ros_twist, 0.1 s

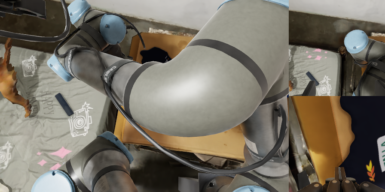R 453 122 22, -13 -40 -90, -27 -86 43, 1. L 373 292 424, 48 -1 -88, -2 -100 0, 88. Camera 77 0 762, 34 6 -94, 7 -100 -4

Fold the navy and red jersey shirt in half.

right_twist: {linear: {x: -0.001, y: 0.001, z: 0.008}, angular: {x: 0.00, y: 0.00, z: 0.00}}
right_gripper: {position: 0.028}
left_twist: {linear: {x: 0.000, y: 0.000, z: 0.000}, angular: {x: 0.00, y: 0.00, z: 0.00}}
left_gripper: {position: 0.088}
